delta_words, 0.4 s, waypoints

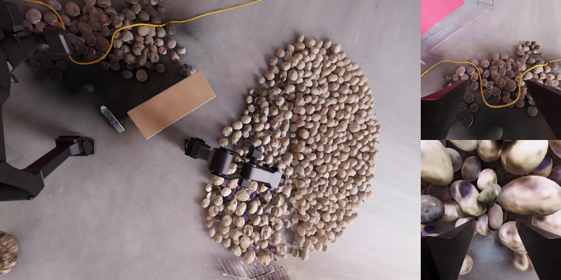R 361 807 -167, -3 100 2, -36 0 -93, 61. L -345 582 287, 2 66 75, 100 0 -2, 86. Camera 861, 23 97 -5, 97 -23 0

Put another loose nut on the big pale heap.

R left 2 up 27 away 10 tipright 1 close 1 L tipaway 0
